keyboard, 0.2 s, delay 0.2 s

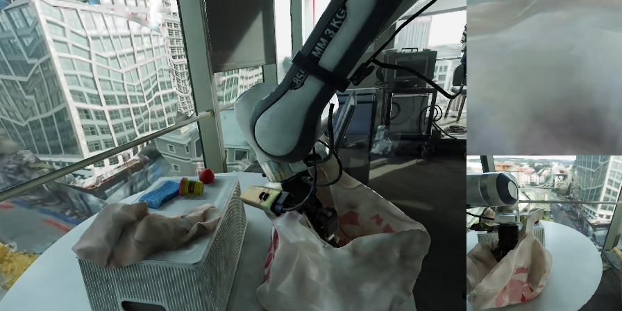R 154 363 424, 39 91 -17, -36 32 88, 25. Camera 470, -4 34 94, 99 11 0

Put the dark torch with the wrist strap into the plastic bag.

> z16
